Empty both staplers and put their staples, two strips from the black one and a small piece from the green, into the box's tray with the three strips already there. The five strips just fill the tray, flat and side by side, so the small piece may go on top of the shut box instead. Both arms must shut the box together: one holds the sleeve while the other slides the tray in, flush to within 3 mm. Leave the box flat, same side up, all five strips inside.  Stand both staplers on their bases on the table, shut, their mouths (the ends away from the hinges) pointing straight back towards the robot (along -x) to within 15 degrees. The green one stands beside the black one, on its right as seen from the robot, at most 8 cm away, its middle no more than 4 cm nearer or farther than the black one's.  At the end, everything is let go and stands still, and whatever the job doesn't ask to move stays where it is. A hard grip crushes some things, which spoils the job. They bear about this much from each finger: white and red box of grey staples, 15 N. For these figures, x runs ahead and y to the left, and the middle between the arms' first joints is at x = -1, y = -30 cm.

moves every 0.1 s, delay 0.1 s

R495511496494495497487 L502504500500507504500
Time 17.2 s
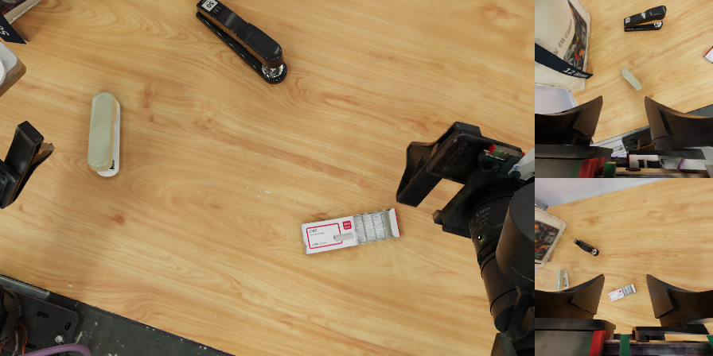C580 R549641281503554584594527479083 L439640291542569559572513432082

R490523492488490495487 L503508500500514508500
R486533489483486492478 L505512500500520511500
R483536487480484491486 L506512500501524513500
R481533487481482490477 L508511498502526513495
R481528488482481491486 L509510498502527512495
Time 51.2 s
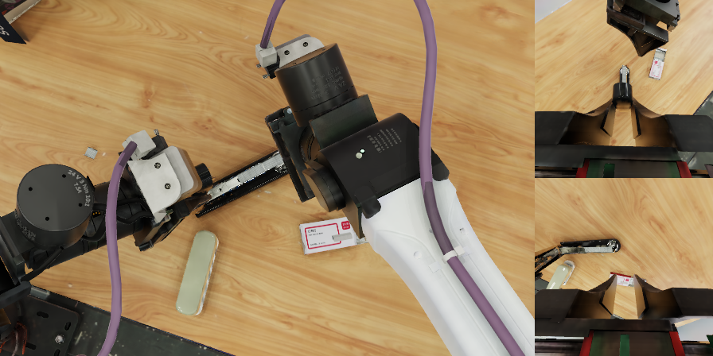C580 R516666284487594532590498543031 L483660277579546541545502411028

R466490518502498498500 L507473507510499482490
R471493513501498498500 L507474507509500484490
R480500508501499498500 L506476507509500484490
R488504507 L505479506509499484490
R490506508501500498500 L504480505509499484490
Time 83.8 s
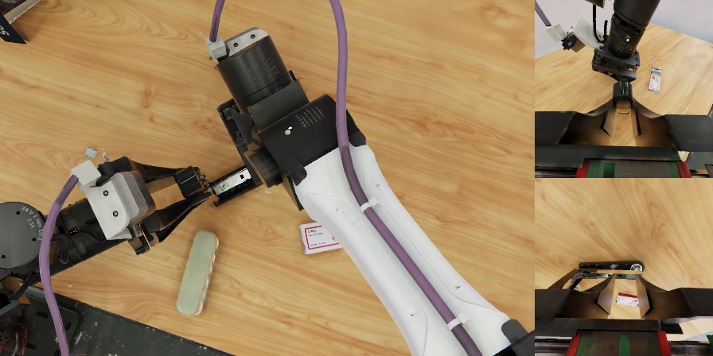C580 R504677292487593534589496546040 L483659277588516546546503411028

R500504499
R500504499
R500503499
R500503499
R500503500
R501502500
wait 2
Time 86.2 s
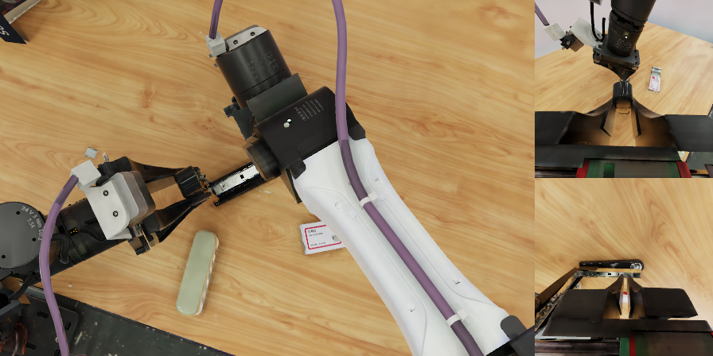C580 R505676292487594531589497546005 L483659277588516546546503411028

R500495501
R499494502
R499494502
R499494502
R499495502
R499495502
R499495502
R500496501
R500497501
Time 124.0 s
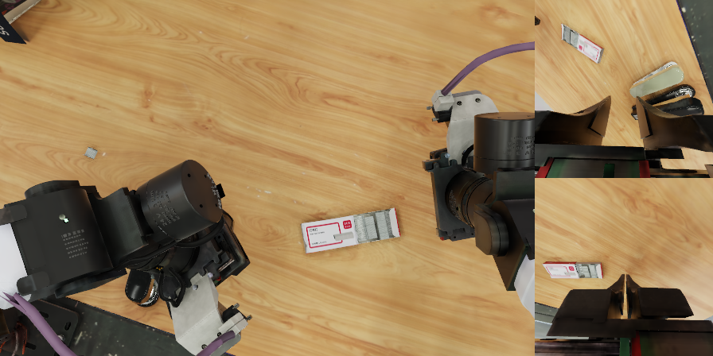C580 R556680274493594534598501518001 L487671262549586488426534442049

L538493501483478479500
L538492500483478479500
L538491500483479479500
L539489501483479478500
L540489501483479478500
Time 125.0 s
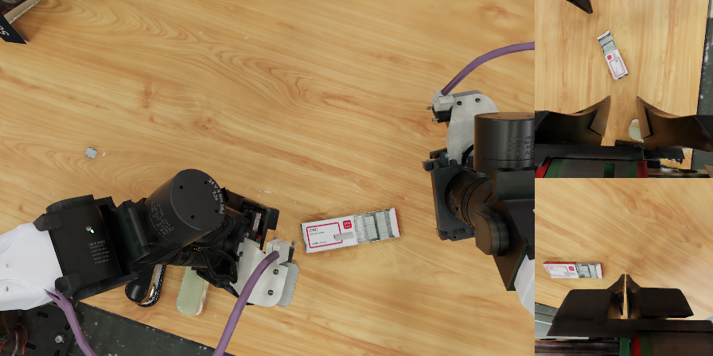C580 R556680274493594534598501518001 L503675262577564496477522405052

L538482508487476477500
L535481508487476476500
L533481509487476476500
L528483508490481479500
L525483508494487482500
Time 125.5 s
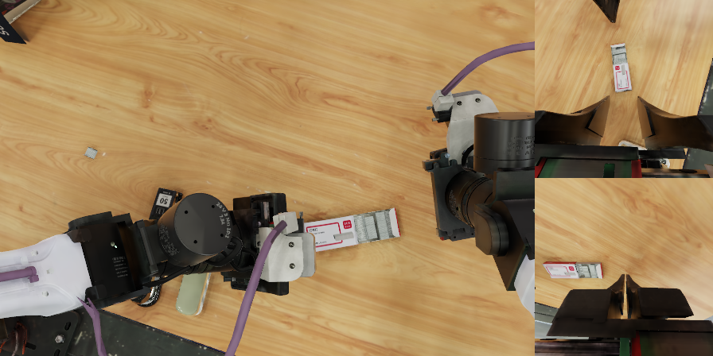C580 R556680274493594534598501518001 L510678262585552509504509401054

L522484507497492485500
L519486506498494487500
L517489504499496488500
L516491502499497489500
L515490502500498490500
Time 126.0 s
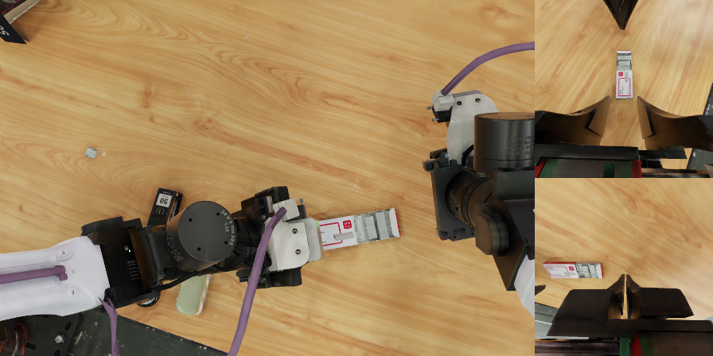C580 R556680274493594534598501518001 L514679263587547514514504401054

L514486502500498490500
L513483502500499490500
L512483502500499491500
L511485501500499492500
L510485501500499492500
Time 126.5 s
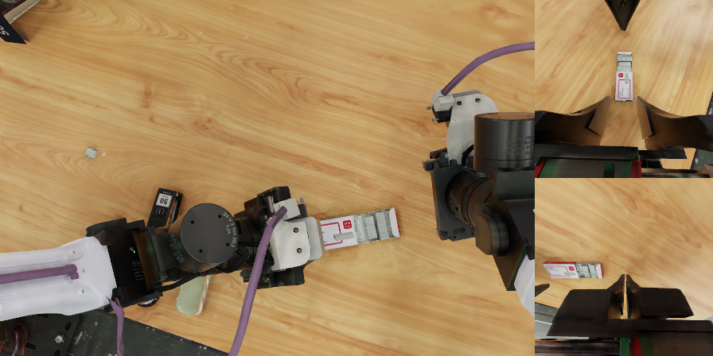C580 R556680274493594534598501518001 L515680264588545515516503401054

L509487501501500493500
L508489501501500494500
L505493501501500496500
L503496500
hold
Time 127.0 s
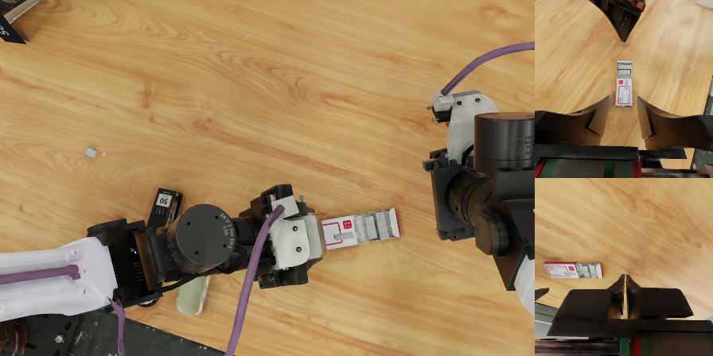C580 R556680274493594534598501518001 L517676264591539516516502401054

hold
hold
hold
R493505499 L499509502
R487509497 L499516503
R482513496 L499520503
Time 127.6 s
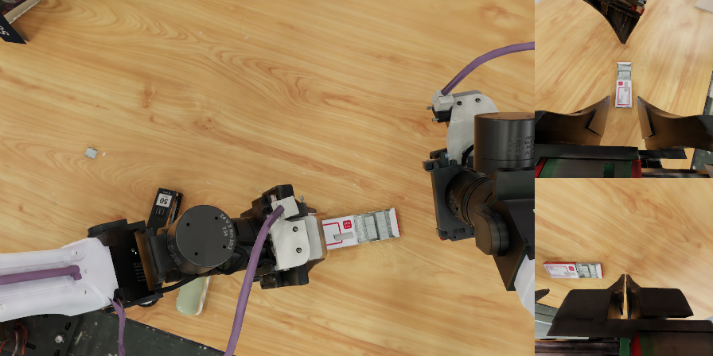C580 R556680274493594534598501519001 L517677264591539516516502401054

R480515496 L498518502
R482514497 L500509501
R486510499501503499500 L501504501501500497494
R488507499501504499500 L501504502501500498494
R490506499501504499500 L500507501501500499495
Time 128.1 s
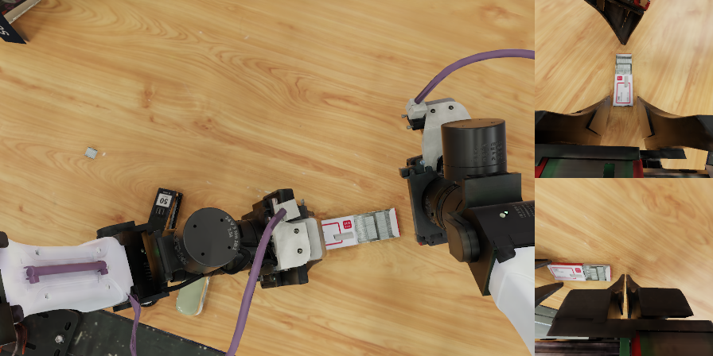C580 R550683272492594533598501520001 L517683264590540516516502401051

R490506498501503499500 L499505501
R490507498501503500500 L499502501
R489507497
R492506498
R495505499
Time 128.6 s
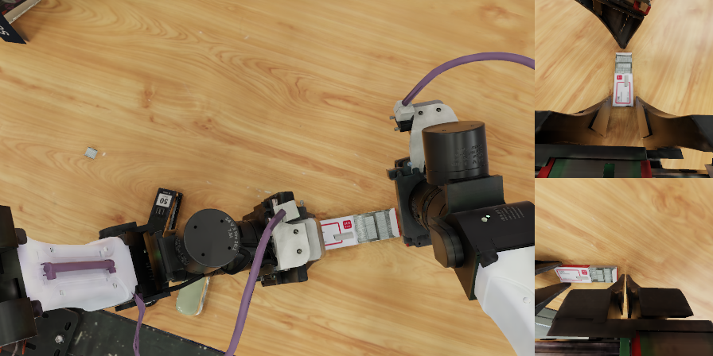C580 R547684272492594533598501520001 L518685264591539516516502401048

R497505499 L498501501
R498505499
R498505499
R498505499
R498504498
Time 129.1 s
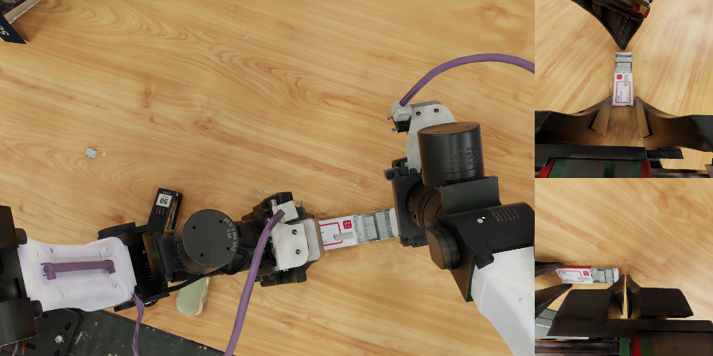C580 R546684272493594534598501519001 L517685264591539516516502401048

R499502499
hold
hold
hold
hold
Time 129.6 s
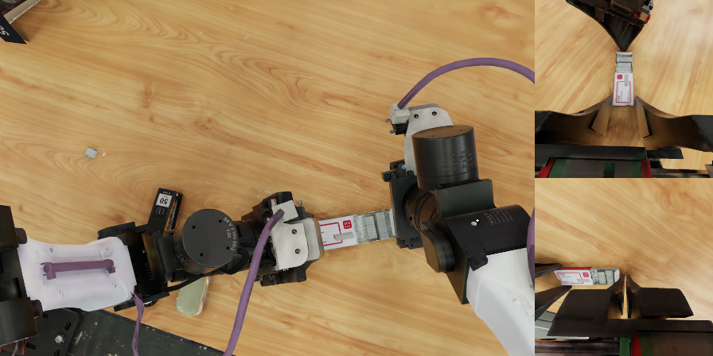C580 R546685272494594534599501517001 L517685264591539516516503401048

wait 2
L500500500500500500495
L500500499500500500495
L500500499500500500494
L500500500500500500494
L501500500500500499494
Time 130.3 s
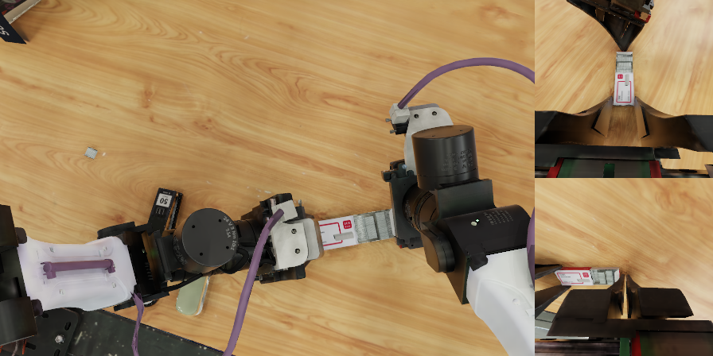C580 R546685272494594534599500517001 L517685264590539516516503401042

L501500499500500499494
L500500499500500500495
L500500499500500500495
hold
L500500499500501500507
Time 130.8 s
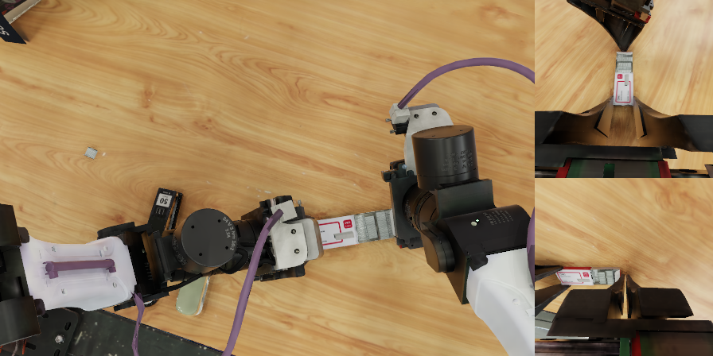C580 R546685272494594534599500517001 L517685264591539516516503401038

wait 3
R497500500
R494500499
R493500499
R491500499
R491500499
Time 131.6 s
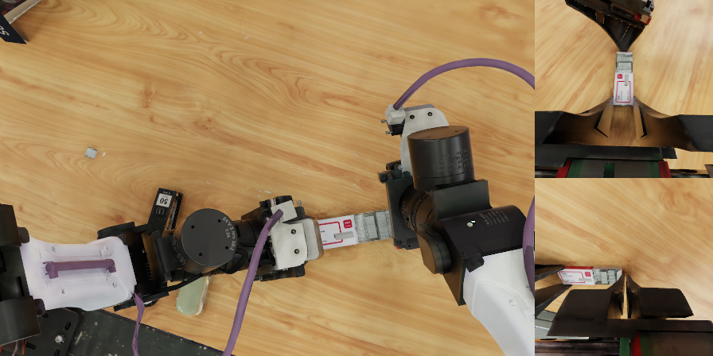C580 R544685271493594534598501518001 L517685264591539516516503401038

R492500499
R491500499
R490500499
R491500499
R490500499
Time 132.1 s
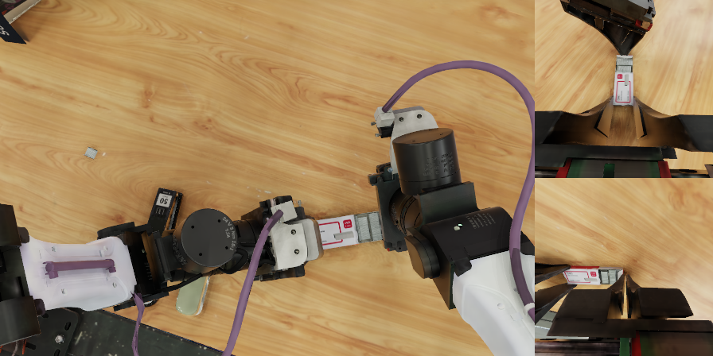C580 R542685271494594534598500519001 L517685264591539516516503401038

R489500499500501501505
R488500499499501501505
R487500499
R485501498
R484501498499501503500
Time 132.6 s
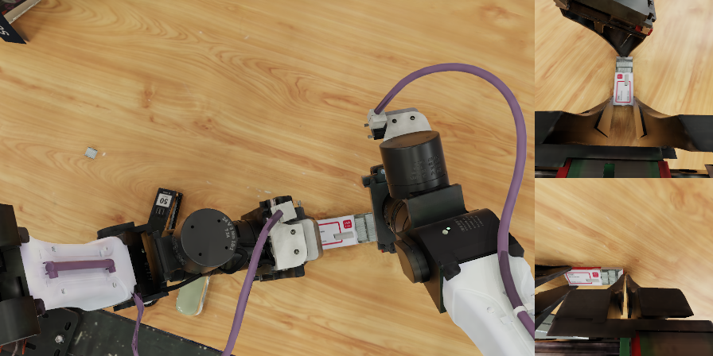C580 R541685271497594535598497518002 L517685264591539516516503401038

R482501498499501504506
R479501497498500505506
R479501497498500505514
R478501497498499506513
R476501497498499507521
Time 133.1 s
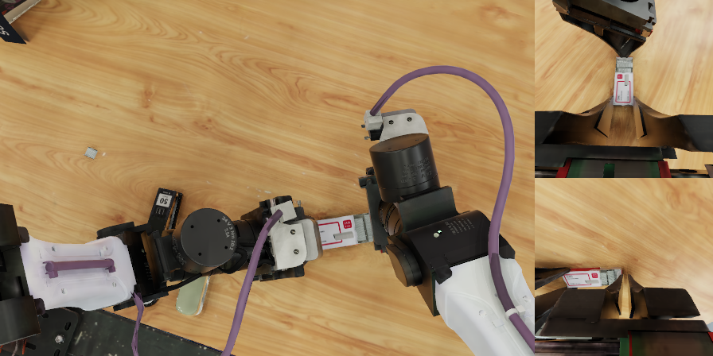C580 R541685271502593536598492516010 L517685264591539516516503401038

R472501496497498510514
R469501496497498511522
R465501495496497513515
R464502495496497514511
R500500500500500500500
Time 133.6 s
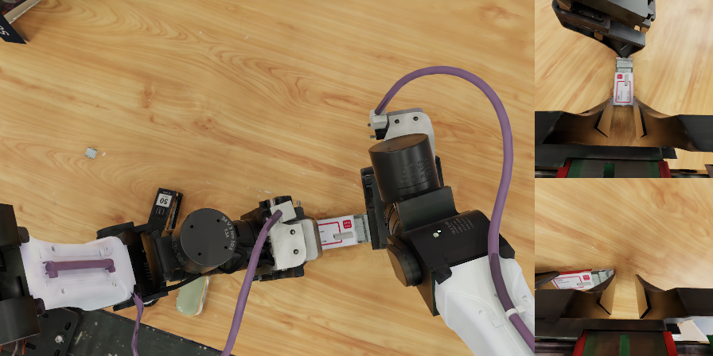C580 R544685271509592537598485513037 L517685264591539516516503401038

hold
hold
R497501499
R496501499
R499501500499500502495
R502501500499500501495
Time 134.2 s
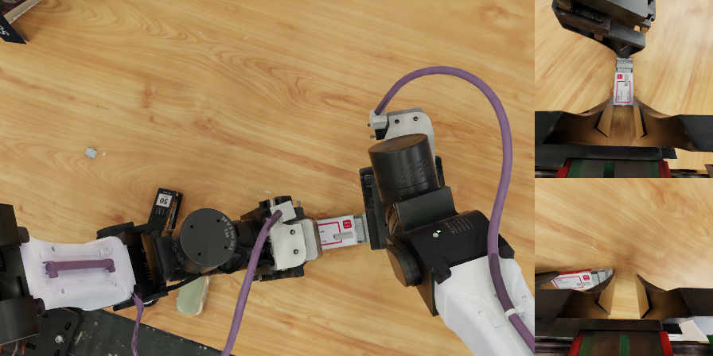C580 R545685271509592537598485513039 L517685264591539516516503401038

R504501501500500501494
R506500501500500501494
R504501501499499503495
R502500502499499506494
R499499504499498508494 L501499499499500502500
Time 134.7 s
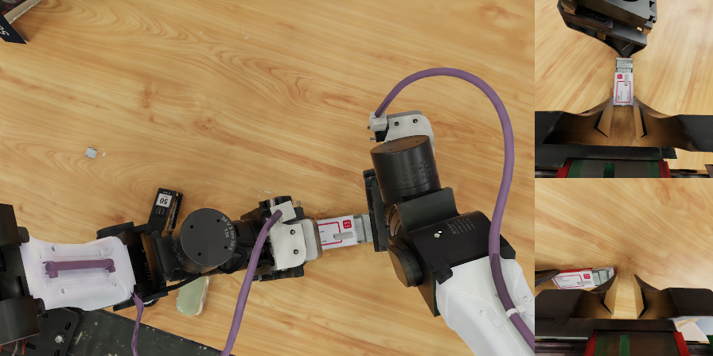C580 R544685270507593536598488514029 L517685264591539516516503401038

R497498503499498509494 L502498497499500503500
R495498503499497510494 L502498497499500504500
R494498504499497510494 L502498498499500503500
R493498504500498508494
R492498504500498505494
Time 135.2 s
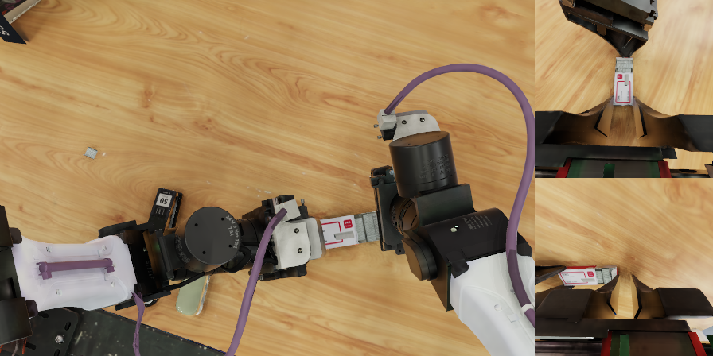C580 R543686270497594533599498515019 L517685264590541516516503401038

R491498504501498503494
R492498504501499502494
R494498505501500501495
R495498505502500501495
R496498505
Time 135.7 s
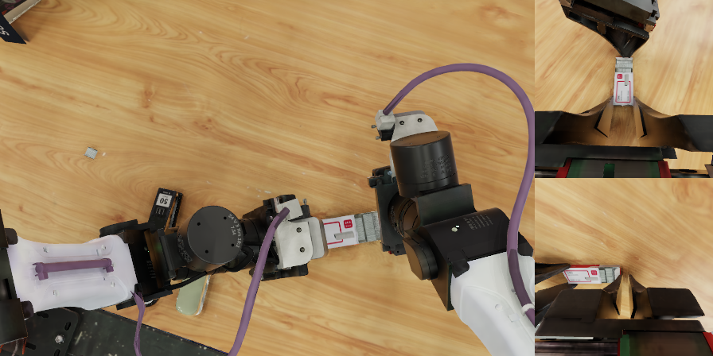C580 R542686269494594532599501516009 L517685264590542515516503401038

R497498505
R498498505
R498498505
R498498505
R498498504
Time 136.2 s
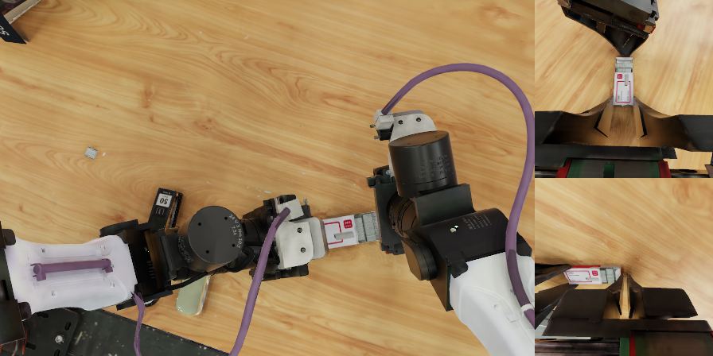C580 R541686270494594533599501516005 L517685264589542515516503401038

R498498503
R499498503
R500499502
R500499502
R500499502
R500499502
R500499502
R500499502
R500499502
hold
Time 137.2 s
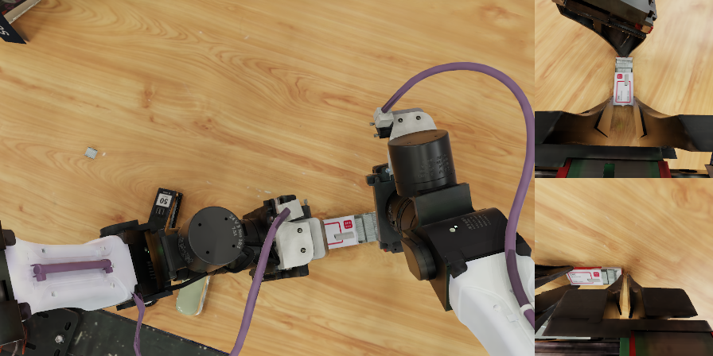C580 R541685270493594534599501516005 L517685264589542515516503401038

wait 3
R498501499
R495501498
R494501498
R492501497499499499500
R491501497
R490502496
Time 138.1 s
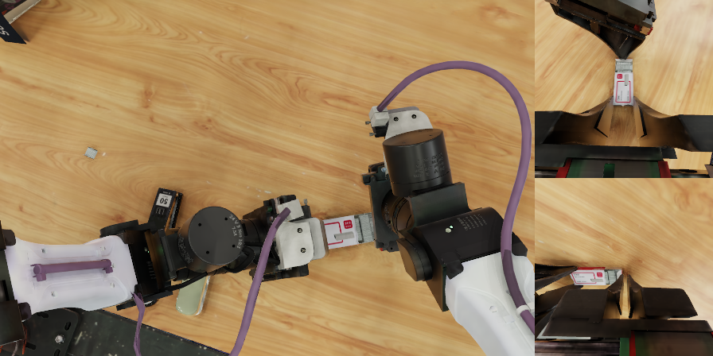C580 R539685271492593535599502517005 L517685264589542515516503401038

R490503495
R493504495
R493504495
R491504494
R491504494
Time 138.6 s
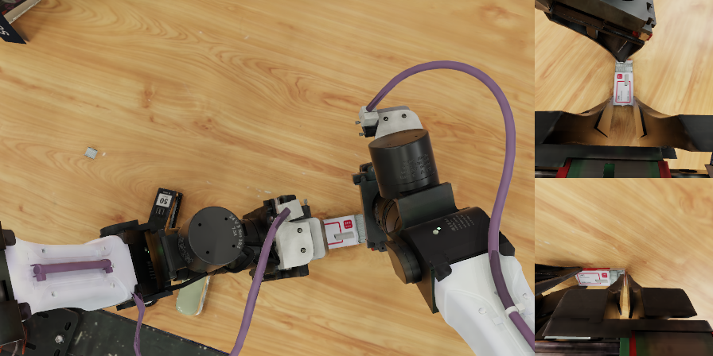C580 R537684271494593535599500517004 L517685264589542515516503401038

R491504494
R491504494
R494505494
R498504495
R498504495
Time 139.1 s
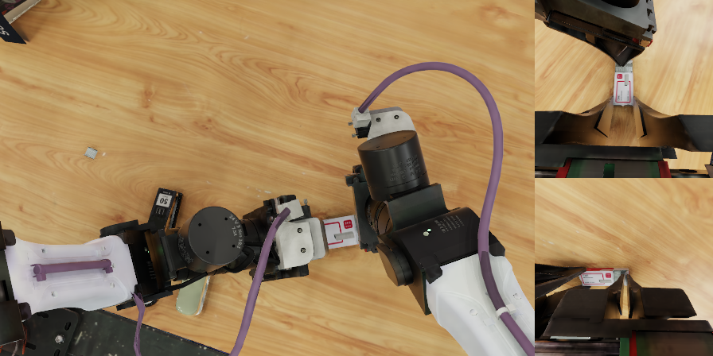C580 R535685271494593535598500517004 L517685264589542515516503401038

R498504495
R498504495
R498503495
R498503495
R500500500500500500500
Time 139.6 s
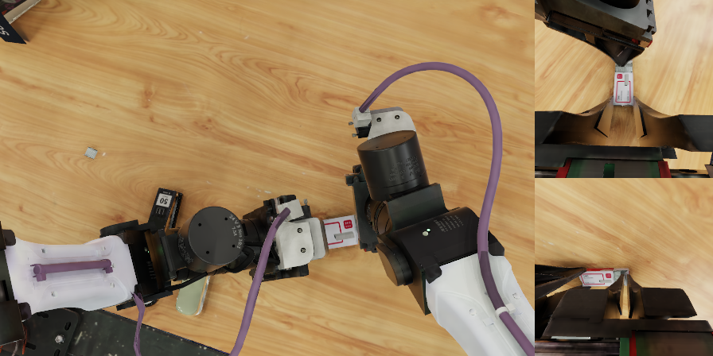C580 R535685271494593535599500516004 L517685264589542515516503401038

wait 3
R501497500
R502494500
R502492500
R503489500
R509489502
R516490503
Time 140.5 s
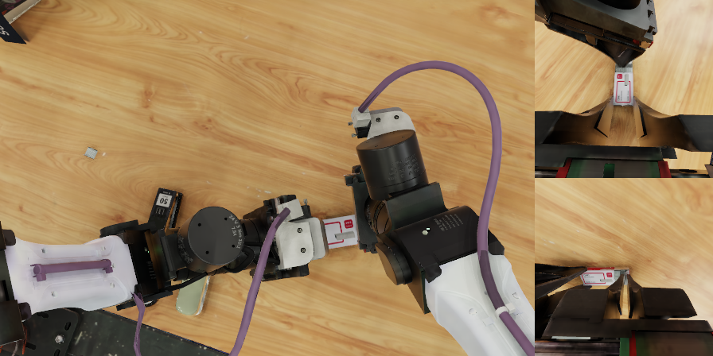C580 R535684270494594534599501517004 L518684264590542516516503401038

R523492504501500499500
R528492504
R527492504501499497500 L499502499
R527496504502498495500 L498503499
R528500504502499493500 L497504499
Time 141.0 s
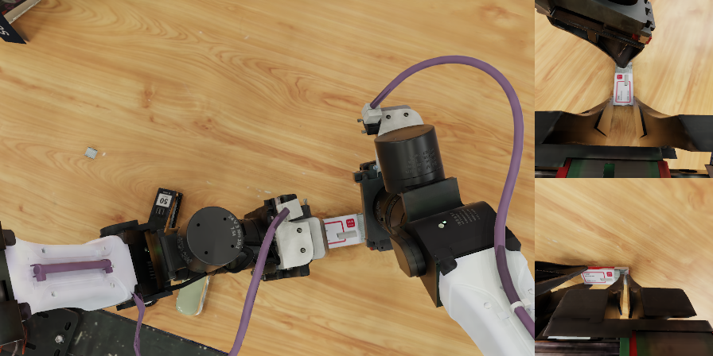C580 R536684270488594532598507516004 L518684264590540516516503401039

R528501503503499492500 L497505499
R521502502502499493500 L497504499
R514503500502499494500 L497504499
R511504499502499494500 L497504499
R509505499502500494500 L497504499
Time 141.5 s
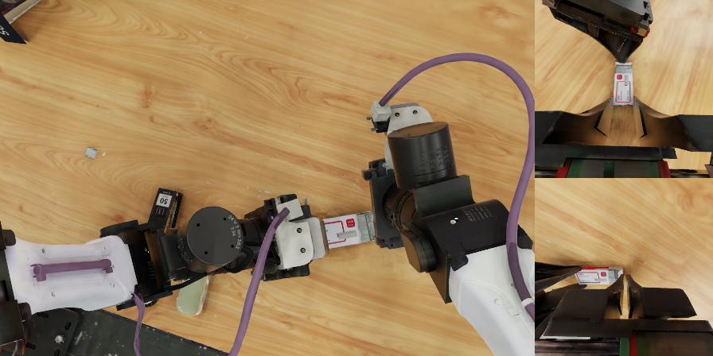C580 R538684271489594532598506517004 L518684264590540516516503401038

R507505499502500494500 L498504499
R505505500502500495500 L498503499
R506504500503500495500 L498503499
R509503501503501495500 L498503499
R509503501502501496500 L499502499
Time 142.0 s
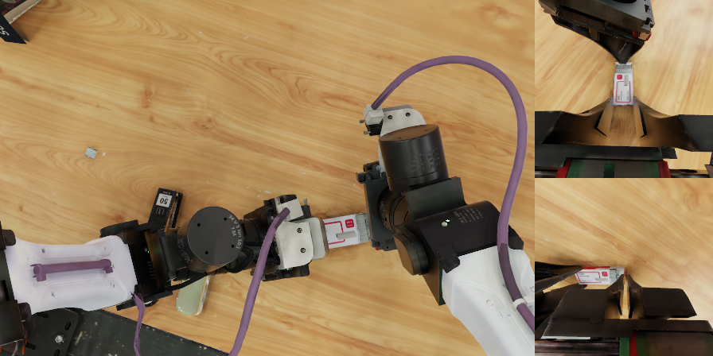C580 R537685271490594532598504518004 L518684264590541516516503401038

R509503501502501496500 L498502499
R509503501502501496500 L498502499
R509503501502501496500 L499502499
R509503501502501496500 L499502499
R509503501502501496500 L499502499
R509503501502501496500 L499502500
R509503501502501496500 L499502500
R509503501502501496500 L499502499
R509503501502501496500 L499502500
R509503501502501496500 L499502500
R509503501502501496500 L499502500
R509503501502501496500 L499502500
R509503501502501497500 L499502500
R509503501502501496500
R509503501502501496500 L499502500
R509503501501501496500 L499502500
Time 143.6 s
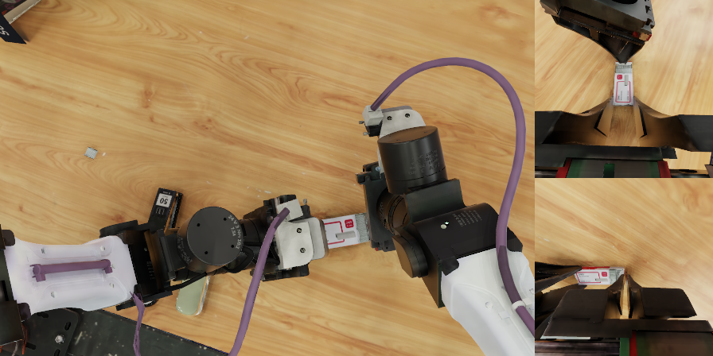C580 R537685271490594533598504518004 L518684264590541516516503401038

R509503501501501496500 L499502500
R509503501501501496500
R509503501501501496500
R509503501501501496500
R508500501501501496500
R508497501501501496500
R508494500501501496500
R507491500501501496500
R511491501501501497500
R514491502501501497500
R515491502501501497500
R516491502501500497500
R518492503501500497500
R521492504501500497500
R520492503501499497500
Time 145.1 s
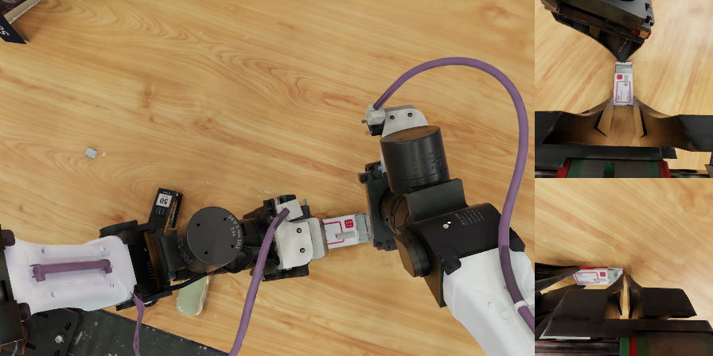C580 R539685271491594533598503517004 L518684264590541516516503401039

R515492502501498498500
R510492501501498498500
R508492501
R507492501
R507492501
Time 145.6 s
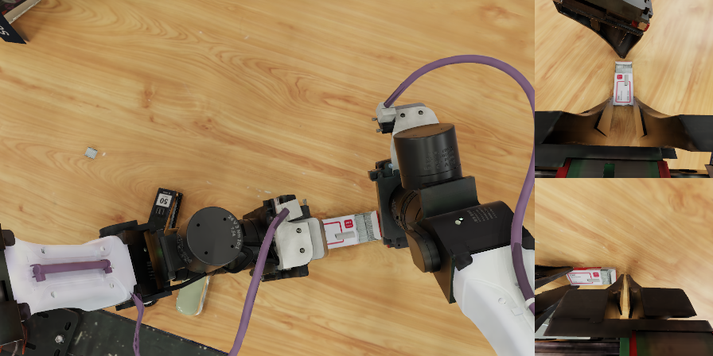C580 R541685271492594533598502517004 L518684264590541516516503401039

R506492501
R504492502
R501493503
R500495503
R500498503
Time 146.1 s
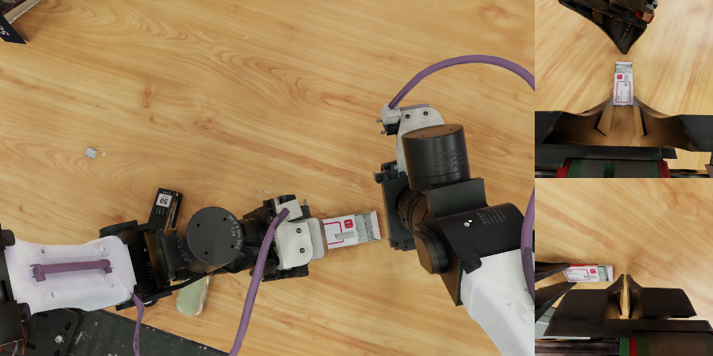C580 R543683271493594533598501519004 L517684264590541516516503401039

R500498503
R500499503
R500499502
hold
hold
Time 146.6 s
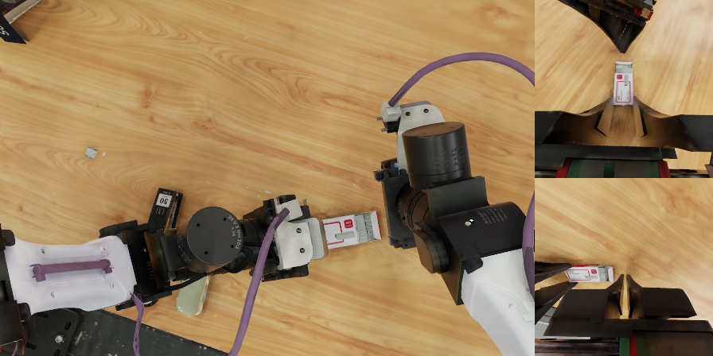C580 R543683271493594534598501519004 L517684264590541516516503401039

hold
R498503500 L500500501
R496505499 L500501502500499498500
R495507499 L499501502
R494509499 L499501501500499497500
R493510499 L500499501500500497500
R491511498 L501498500500500497500
R488512496 L501498500
R487513495 L501498501
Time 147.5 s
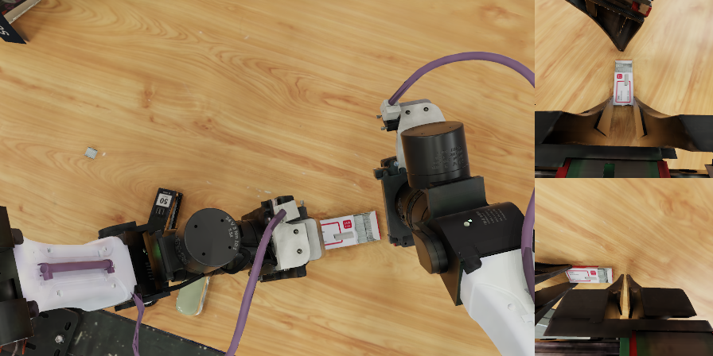C580 R543682272493593535598500519004 L517685264590540516516503401039

R490513494 L501498501
R493514494 L501498501
R496514494497502500500 L501498501
R496514494497502500500 L501498501
R496514493497501500500
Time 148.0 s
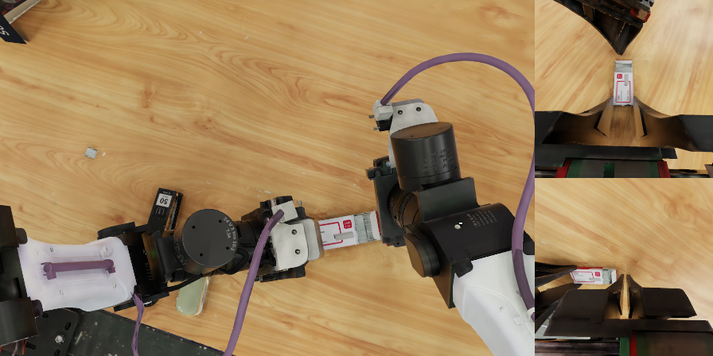C580 R541682273493593536598500519004 L517685264591539516516503401039

R496514494
R497513493
R498509495
R499503498
hold
